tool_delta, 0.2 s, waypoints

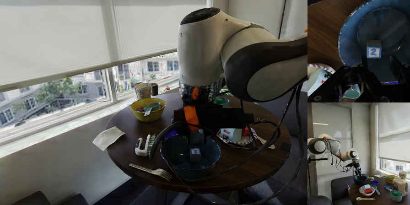R 100 318 455, 4 97 26, -99 2 10, 41. Camera 412, -3 38 92, 100 8 0

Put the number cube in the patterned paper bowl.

R503501511498493499499
